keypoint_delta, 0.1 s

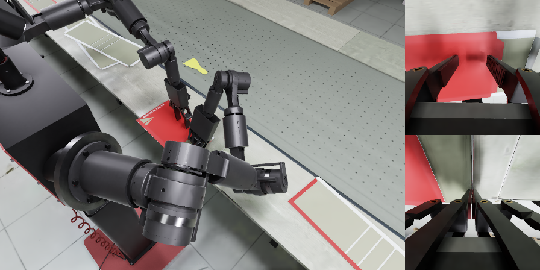R -37 868 563, -26 96 -13, 68 8 -73, 2. L -83 862 725, 9 100 -4, 64 -9 -76, 59. Camera 893, 0 80 60, 100 0 0

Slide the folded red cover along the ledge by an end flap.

R497500503491499510508501491 L503502497497505504489499509
